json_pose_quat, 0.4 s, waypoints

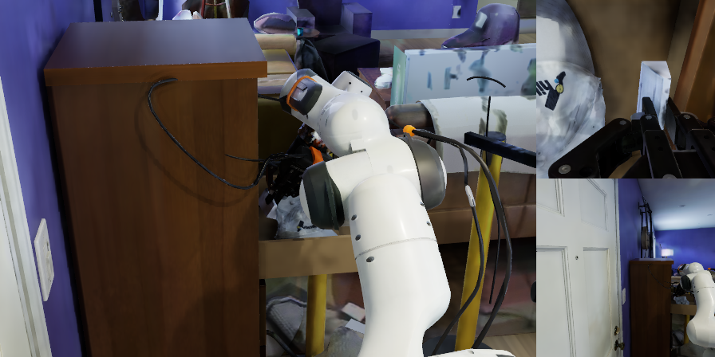R 725 286 23, -8 52 -85, -34 79 52, 14. Camera -639 126 749, 89 11 -44, 12 -99 0
{"arm": {"position": [0.725, 0.286, 0.023], "rotation": [0.012, -0.178, 0.945, 0.275], "gripper": 0.014}}

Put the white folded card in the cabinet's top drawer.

{"arm": {"position": [0.701, 0.291, -0.029], "rotation": [0.006, -0.165, 0.958, 0.234], "gripper": 0.000}}
